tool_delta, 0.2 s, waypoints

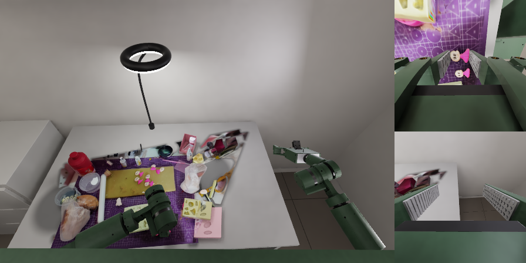R 428 732 556, 3 66 75, 100 -2 -2, 85. L -120 873 235, 0 100 0, -1 0 -100, 39. Base. Camera 905, 1 74 67, 100 -1 0

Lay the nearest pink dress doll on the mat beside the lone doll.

R500500500 L504502509500500501497 B500500500
